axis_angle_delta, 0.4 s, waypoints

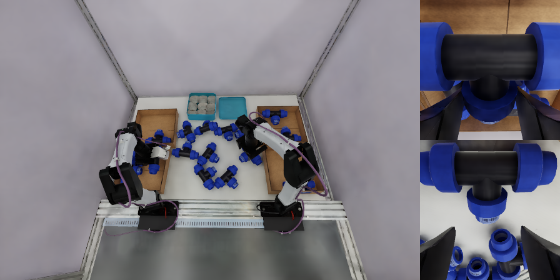R 269 -144 87, 8 -14 -99, -84 -54 1, 76. L 230 371 101, -1 -17 -99, -100 5 0, 55. Camera -159 -4 981, 49 5 -87, 1 -100 -5

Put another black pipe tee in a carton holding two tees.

right position: 0.3 -0.2 -2.7; rotation: -0.23 -0.97 -0.08 12.3; gripper: 7.6
left position: 0.3 -0.2 -4.1; rotation: 0.50 -0.86 0.00 1.2; gripper: 1.4
